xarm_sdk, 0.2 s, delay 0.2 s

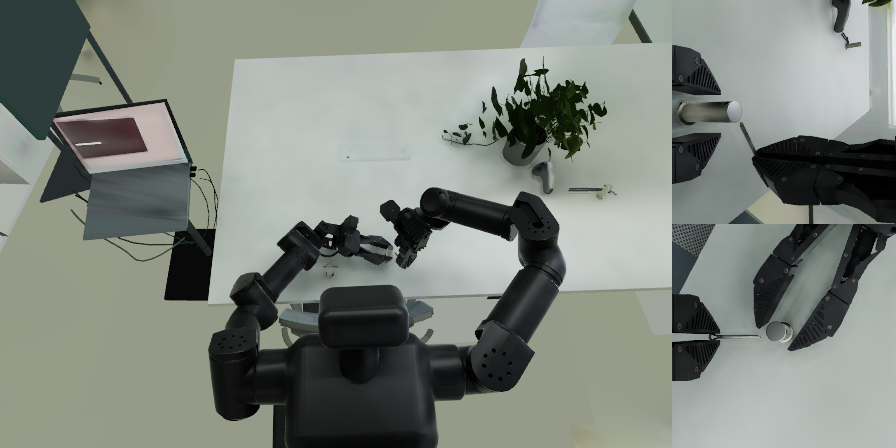R 398 -191 71, -3 -1 -100, 49 -87 0, 6. L 456 -146 30, -9 -90 -42, -99 10 0, 38. Camera -134 39 1266, 50 -1 -87, -4 -100 -1
right.set_servo_cartesian([397.6, -191.0, 71.2, -179.8, 1.7, 29.6])
right.set_gripper_position(51)
left.set_servo_cartesian([456.3, -145.9, 29.8, -179.7, -65.1, -96.1])
left.set_gripper_position(296)

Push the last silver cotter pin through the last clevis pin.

right.set_servo_cartesian([427.5, -194.5, 30.7, -179.9, 1.7, 29.3])
right.set_gripper_position(0)
left.set_servo_cartesian([461.5, -105.4, 34.5, -180.0, -65.0, -95.4])
left.set_gripper_position(301)
